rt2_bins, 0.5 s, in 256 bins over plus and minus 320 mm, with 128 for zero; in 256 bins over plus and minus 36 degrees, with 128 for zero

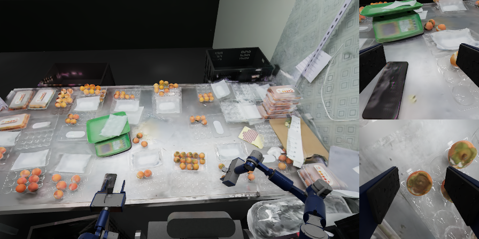R 455 -246 69, 28 18 -94, 84 -51 16, 53. L 386 399 136, 93 0 -37, -1 -100 -4, 86. Camera -60 57 1200, 66 -2 -76, -2 -100 1

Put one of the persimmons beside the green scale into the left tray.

0 128 128 137 128 127 129 0 128 128 128 128 128 128 0
